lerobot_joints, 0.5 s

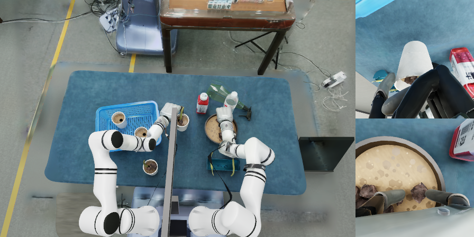R joints 65 -88 1 -74 -10 49 -44, 516 -239 57, -1 14 -99, 100 9 0, 32, tips -6 98 119, -19 121 148, -21 81 87, -36 80 73, -52 81 66. L joints -95 -82 1 -88 4 44 23, 480 -13 154, -13 -50 -86, 96 -27 0, 71, tips 5 79 136, 16 141 148, 23 71 93, 31 80 72, 46 87 62. Camera 16 -29 1314, 38 2 -93, 1 -100 -2
{"right_j1.pos": 65.2, "right_j2.pos": -88.1, "right_j3.pos": 1.2, "right_j4.pos": -74.0, "right_j5.pos": -10.0, "right_j6.pos": 49.0, "right_j7.pos": -43.6, "right_grip.pos": 34, "right_thumb_x.pos": -5.6, "right_thumb_y.pos": 97.7, "right_thumb_z.pos": 118.8, "right_index_x.pos": -19.3, "right_index_y.pos": 121.2, "right_index_z.pos": 148.2, "right_middle_x.pos": -20.7, "right_middle_y.pos": 80.5, "right_middle_z.pos": 86.9, "right_ring_x.pos": -36.1, "right_ring_y.pos": 80.0, "right_ring_z.pos": 72.8, "right_little_x.pos": -52.3, "right_little_y.pos": 80.6, "right_little_z.pos": 66.3, "left_j1.pos": -95.2, "left_j2.pos": -81.9, "left_j3.pos": 1.2, "left_j4.pos": -88.0, "left_j5.pos": 3.9, "left_j6.pos": 43.6, "left_j7.pos": 23.0, "left_grip.pos": 75, "left_thumb_x.pos": 4.5, "left_thumb_y.pos": 79.4, "left_thumb_z.pos": 135.9, "left_index_x.pos": 16.4, "left_index_y.pos": 140.9, "left_index_z.pos": 148.2, "left_middle_x.pos": 22.9, "left_middle_y.pos": 70.6, "left_middle_z.pos": 92.6, "left_ring_x.pos": 30.7, "left_ring_y.pos": 80.4, "left_ring_z.pos": 72.1, "left_little_x.pos": 46.3, "left_little_y.pos": 87.4, "left_little_z.pos": 62.0}

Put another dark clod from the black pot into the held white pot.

{"right_j1.pos": 64.8, "right_j2.pos": -89.1, "right_j3.pos": 1.0, "right_j4.pos": -73.2, "right_j5.pos": -11.1, "right_j6.pos": 49.7, "right_j7.pos": -43.0, "right_grip.pos": 42, "right_thumb_x.pos": -5.5, "right_thumb_y.pos": 98.0, "right_thumb_z.pos": 118.2, "right_index_x.pos": -19.2, "right_index_y.pos": 121.1, "right_index_z.pos": 148.2, "right_middle_x.pos": -20.7, "right_middle_y.pos": 80.5, "right_middle_z.pos": 86.9, "right_ring_x.pos": -36.1, "right_ring_y.pos": 80.0, "right_ring_z.pos": 72.8, "right_little_x.pos": -52.3, "right_little_y.pos": 80.6, "right_little_z.pos": 66.2, "left_j1.pos": -95.2, "left_j2.pos": -81.9, "left_j3.pos": 1.2, "left_j4.pos": -88.0, "left_j5.pos": 3.9, "left_j6.pos": 43.6, "left_j7.pos": 23.0, "left_grip.pos": 47, "left_thumb_x.pos": 4.5, "left_thumb_y.pos": 79.4, "left_thumb_z.pos": 135.9, "left_index_x.pos": 16.4, "left_index_y.pos": 140.4, "left_index_z.pos": 148.3, "left_middle_x.pos": 22.9, "left_middle_y.pos": 70.6, "left_middle_z.pos": 92.6, "left_ring_x.pos": 30.7, "left_ring_y.pos": 80.4, "left_ring_z.pos": 72.1, "left_little_x.pos": 46.3, "left_little_y.pos": 87.4, "left_little_z.pos": 62.0}
